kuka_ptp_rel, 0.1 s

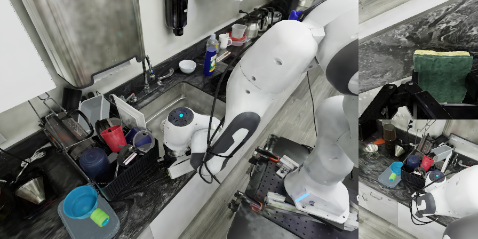R joints 43 21 -18 -139 -4 165 61, 483 194 47, 16 -7 -98, 54 84 2, 60. Camera 219 557 784, 37 -59 -72, -84 -54 0

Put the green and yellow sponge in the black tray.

PTP_REL {A1 0.06, A2 0.00, A3 -0.07, A4 -0.03, A5 0.04, A6 -0.03, A7 -0.08}
GRIP(19.0)
